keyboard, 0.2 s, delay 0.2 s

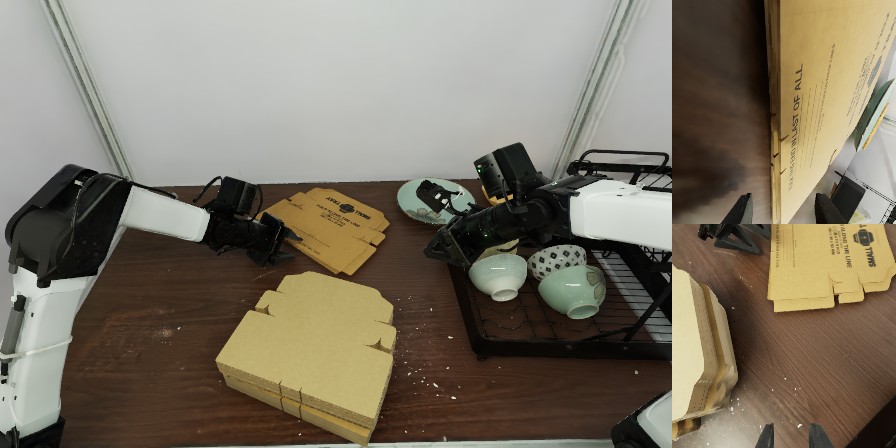R 160 494 515, -55 73 40, 65 8 76, 22. L -107 620 658, 64 65 41, 42 -74 51, 40. Camera 654, -1 65 76, 100 2 0

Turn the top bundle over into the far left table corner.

L> d1 r4 s1
